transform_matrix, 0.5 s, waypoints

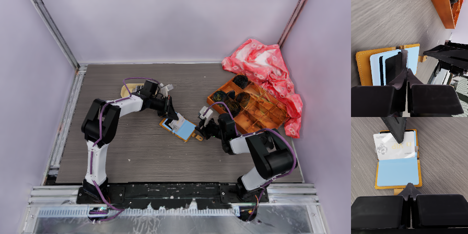R 303 -120 38, 55 73 -39, 80 -60 -1, 0. L 357 -21 47, 3 -84 -55, -31 -53 79, 0. Camera -158 -29 966, 49 1 -87, -1 -100 -2
right matrix: 0.244 0.797 0.553 0.303 0.309 -0.604 0.735 -0.120 0.919 -0.009 -0.394 0.038; gripper: 0.000
left matrix: 0.951 -0.309 0.028 0.357 -0.147 -0.528 -0.836 -0.021 0.273 0.791 -0.548 0.047; gripper: 0.000

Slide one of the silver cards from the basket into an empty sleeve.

right matrix: 0.244 0.797 0.553 0.303 0.311 -0.604 0.733 -0.120 0.919 -0.007 -0.395 0.036
left matrix: 0.946 -0.325 0.015 0.357 -0.163 -0.512 -0.843 -0.025 0.282 0.795 -0.537 0.053
